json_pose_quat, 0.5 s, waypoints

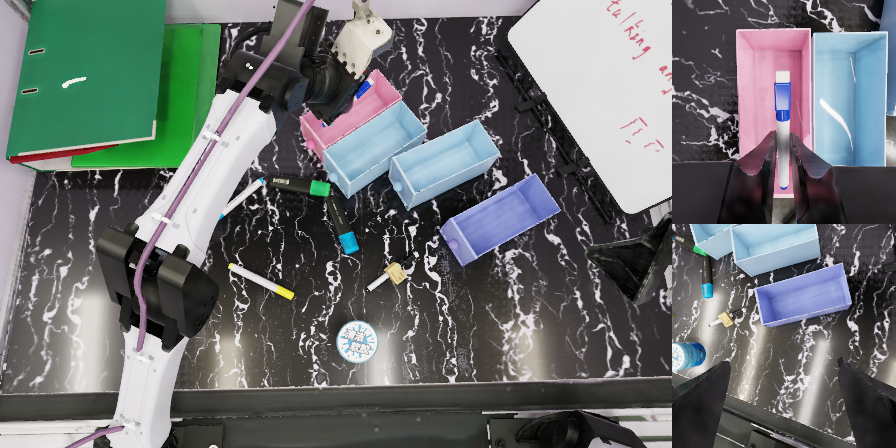R 253 -300 278, 70 37 -61, 27 -93 -26, 84. L 529 3 123, 40 -60 -70, -83 -56 0, 9. Camera 141 26 762, 27 0 -96, -2 -100 -1
{"right": {"position": [0.253, -0.300, 0.278], "rotation": [0.175, -0.894, -0.069, -0.406], "gripper": 0.084}, "left": {"position": [0.529, 0.003, 0.123], "rotation": [0.184, 0.813, -0.432, 0.344], "gripper": 0.009}}

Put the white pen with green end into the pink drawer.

{"left": {"position": [0.539, 0.003, 0.127], "rotation": [0.189, 0.810, -0.425, 0.358], "gripper": 0.000}}
